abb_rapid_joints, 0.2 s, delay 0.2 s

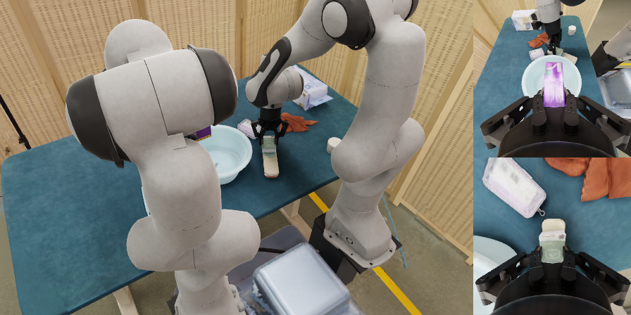R joints -1 10 3 -147 11 146 -23, 399 -219 46, -18 10 -98, -49 -87 0, 40. L joints -26 -11 16 -148 -47 133 70, 420 78 211, 0 -59 -81, -100 0 0, 37. Camera -351 362 942, 60 -35 -72, -51 -86 0
T_ROB_R: MoveAbsJ [-1.0,9.7,3.1,-147.5,10.7,146.4,-23.1], vmax, fine, tool0;
T_ROB_R: g_MoveTo 40.4;
T_ROB_L: MoveAbsJ [-25.6,-11.3,16.3,-147.7,-46.8,132.6,69.6], vmax, fine, tool0;
T_ROB_L: g_MoveTo 37.2;

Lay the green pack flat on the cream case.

T_ROB_R: MoveAbsJ [-0.9,9.7,3.1,-147.5,10.7,146.5,-23.1], vmax, fine, tool0;
T_ROB_R: g_MoveTo 68.4;
T_ROB_L: g_MoveTo 36.9;
